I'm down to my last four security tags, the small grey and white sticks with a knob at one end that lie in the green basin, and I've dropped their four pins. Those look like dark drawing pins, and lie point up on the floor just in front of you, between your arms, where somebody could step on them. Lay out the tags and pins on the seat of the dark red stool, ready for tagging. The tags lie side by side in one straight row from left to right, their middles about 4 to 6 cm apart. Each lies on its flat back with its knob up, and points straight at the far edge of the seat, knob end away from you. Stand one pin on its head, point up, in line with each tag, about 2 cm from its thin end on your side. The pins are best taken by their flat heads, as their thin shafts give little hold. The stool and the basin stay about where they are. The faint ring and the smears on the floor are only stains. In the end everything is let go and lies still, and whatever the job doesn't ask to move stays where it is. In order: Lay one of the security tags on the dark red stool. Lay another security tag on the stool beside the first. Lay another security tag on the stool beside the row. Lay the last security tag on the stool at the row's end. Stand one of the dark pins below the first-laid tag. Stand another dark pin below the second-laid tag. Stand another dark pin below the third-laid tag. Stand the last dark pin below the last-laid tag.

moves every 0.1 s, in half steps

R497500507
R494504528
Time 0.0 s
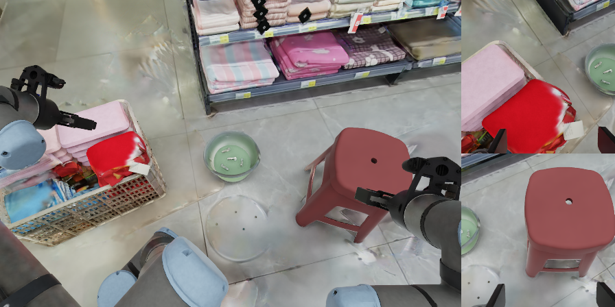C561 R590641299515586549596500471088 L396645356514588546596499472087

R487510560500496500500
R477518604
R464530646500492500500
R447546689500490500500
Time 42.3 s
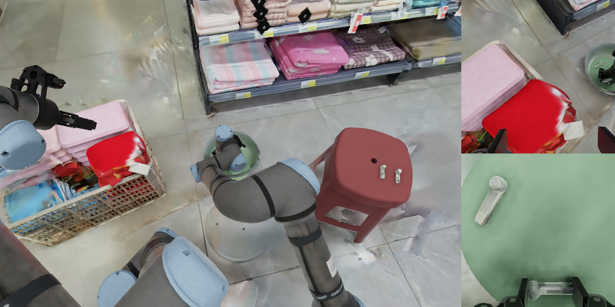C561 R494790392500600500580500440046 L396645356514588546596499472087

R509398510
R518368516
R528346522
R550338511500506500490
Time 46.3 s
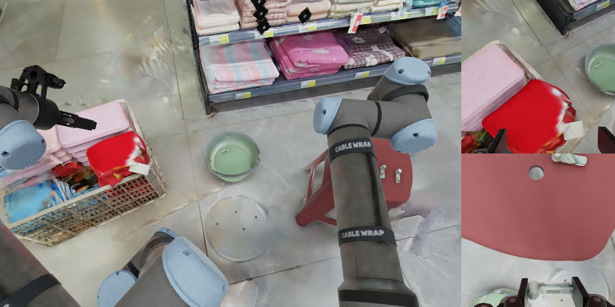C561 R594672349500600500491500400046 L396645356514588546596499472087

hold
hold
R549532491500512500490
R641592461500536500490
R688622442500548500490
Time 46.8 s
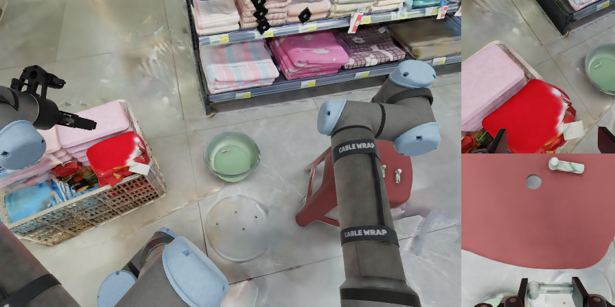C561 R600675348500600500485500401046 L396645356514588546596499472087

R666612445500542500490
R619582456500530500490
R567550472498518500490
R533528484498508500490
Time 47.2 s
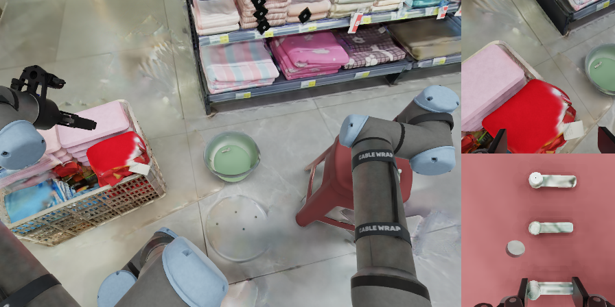C561 R616686342500600501471500404046 L396645356514588546596499472087

R515516492
R505508497
hold
R494498501
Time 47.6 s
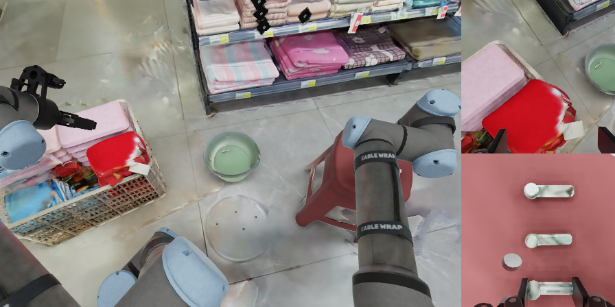C561 R618688341500600500469500405046 L396645356514588546596499472087

R495496503
R495496503
R495496503
R497496503
R499496502
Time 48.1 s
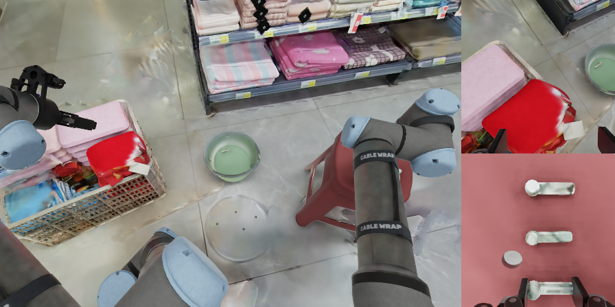C561 R618688342500600500470499405046 L396645356514588546596499472087

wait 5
R502506500500498500490
R502510500500496500490
R502514500
R502520500
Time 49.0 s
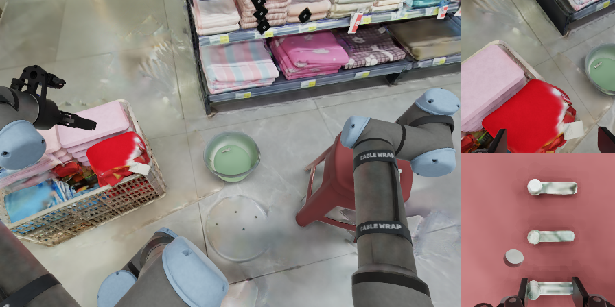C561 R618688342500600500471500404046 L396645356514588546596499472087

R502518500
R502516500
R502510500500498500514
R502508500500498500513
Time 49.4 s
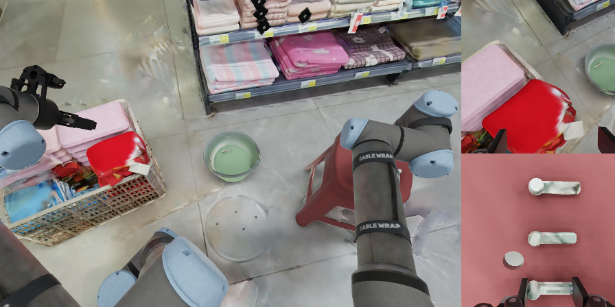C561 R618689342500600500472500404046 L396645356514588546596499472087

R502504500500500500513
R500502500500500500513
R500482500500500500513
R498464500
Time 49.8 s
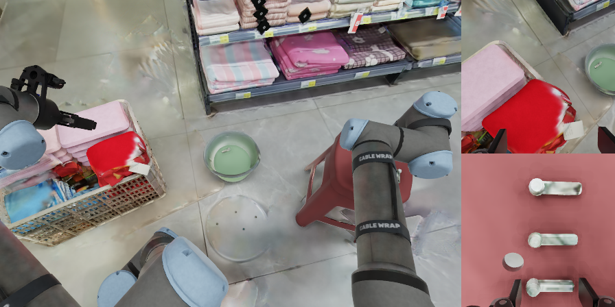C561 R618690342500600500473500404059 L396645356514588546596499472087

R485444508500508500500
R473428516500516500500
R455420527500532500500
R441420536500544500500
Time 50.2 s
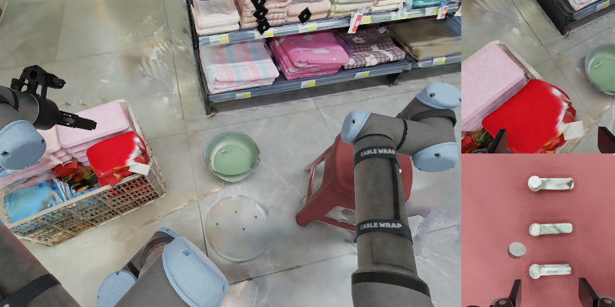C561 R615683344499600499467499406059 L396645356514588546596499472087

R432420542502552500500
R424422546502558500500
R424424546502558500500
R424426544500558500500
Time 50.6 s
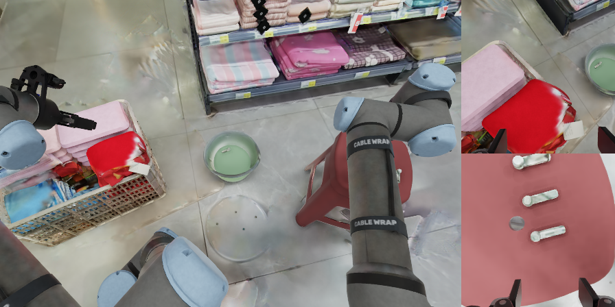C561 R607674349500600500446500416059 L396645356514588546596499472087

R433436540500552500500
R440446534500546500500
R458462524500532500500
R473474516500520500500
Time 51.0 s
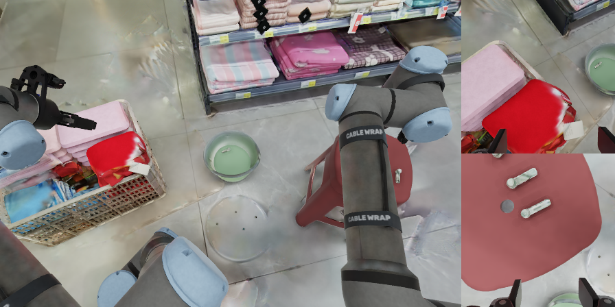C561 R600668353500600500431500428059 L396645356514588546596499472087

R484484510500512500500
R491490504
R494492501
R496494501
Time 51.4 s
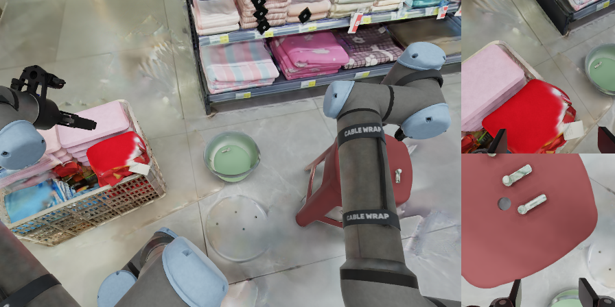C561 R599667354500600500428500430059 L396645356514588546596499472087

R496496501
hold
hold
hold
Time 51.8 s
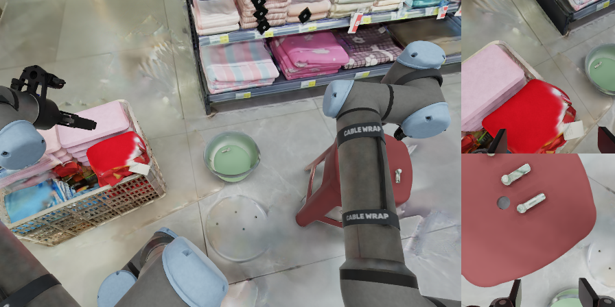C561 R599666354500600500428500431059 L396645356514588546596499472087

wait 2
R495508513
R476530549500504500500
R446568603500508500500
R402618664500514500500
R413606645500514500500
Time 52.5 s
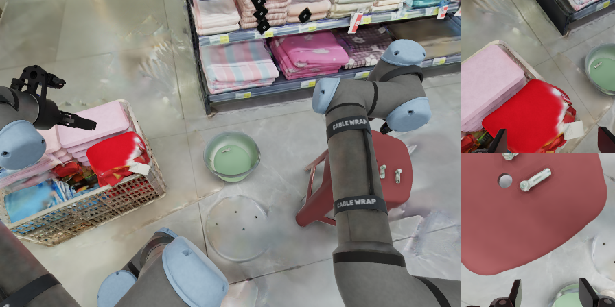C561 R593673364500600500426500433059 L396645356514588546596499472087

R372650684500518500500
R399618638500514500500
R349668674500520500500
R379636633500514500500
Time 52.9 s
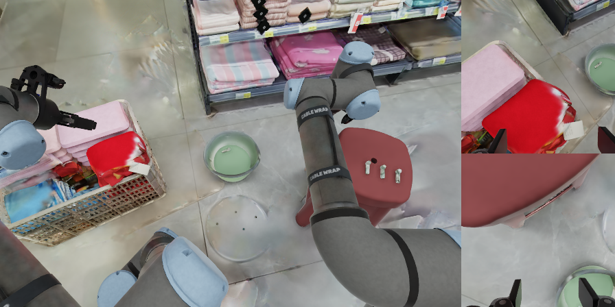C561 R579689384500600500422500438059 L396645356514588546596499472087

R324692664500520500500
R360654623500516500500
R303714644500522500500
R346670607500516500500
